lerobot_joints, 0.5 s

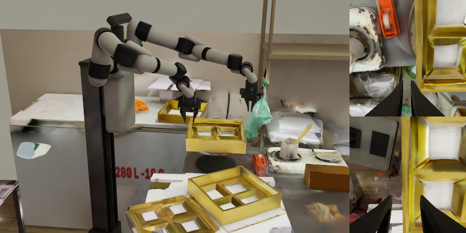R joints -80 40 -85 -116 24 44 -49, 349 -14 221, -6 18 -98, 97 26 -1, 35. L joints -71 1 -50 -42 -22 37 -85, 604 94 270, -1 0 -100, -98 -19 1, 9. Camera 904 -1637 865, -34 88 -34, 93 36 0
{"right_j1.pos": -79.8, "right_j2.pos": 39.8, "right_j3.pos": -85.5, "right_j4.pos": -115.8, "right_j5.pos": 24.1, "right_j6.pos": 44.5, "right_j7.pos": -48.5, "right_grip.pos": 38, "left_j1.pos": -71.3, "left_j2.pos": 1.4, "left_j3.pos": -50.0, "left_j4.pos": -41.6, "left_j5.pos": -22.2, "left_j6.pos": 36.6, "left_j7.pos": -85.5, "left_grip.pos": 10}

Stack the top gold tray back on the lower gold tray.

{"right_j1.pos": -75.2, "right_j2.pos": 36.7, "right_j3.pos": -87.8, "right_j4.pos": -113.1, "right_j5.pos": 21.6, "right_j6.pos": 44.6, "right_j7.pos": -44.5, "right_grip.pos": 39, "left_j1.pos": -71.3, "left_j2.pos": 1.4, "left_j3.pos": -50.0, "left_j4.pos": -41.5, "left_j5.pos": -22.2, "left_j6.pos": 36.6, "left_j7.pos": -85.5, "left_grip.pos": 10}
